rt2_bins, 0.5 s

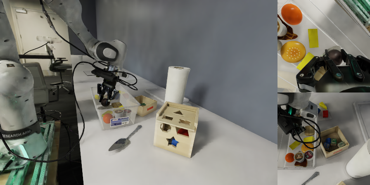R 355 104 53, -30 0 -96, -61 77 19, 42. Camera 205 -629 374, 43 84 -33, 90 -44 5

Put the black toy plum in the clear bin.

0 128 128 120 128 129 128 248
